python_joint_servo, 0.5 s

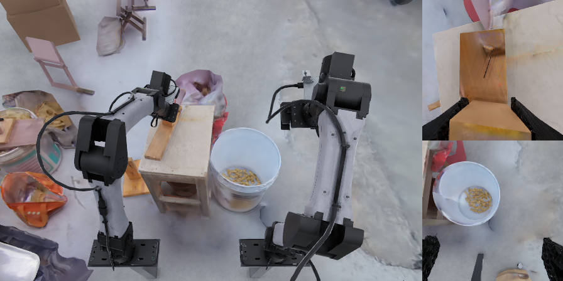R joints -15 76 99 -84 -5 -13, 272 -282 756, 49 -3 -87, -1 -100 2, 94. L joints -13 113 87 -33 -3 4, 481 125 539, 50 -7 -86, -27 -96 -7, 40. Camera -165 -41 1296, 57 0 -82, 0 -100 -1
right.servo_j([-0.255, 1.327, 1.732, -1.463, -0.087, -0.226])
right.gripper.move(0.094)
left.servo_j([-0.233, 1.972, 1.518, -0.583, -0.044, 0.066])
left.gripper.move(0.040)

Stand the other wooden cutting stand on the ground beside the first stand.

left.servo_j([-0.235, 1.917, 1.558, -0.637, -0.032, 0.086])
left.gripper.move(0.000)
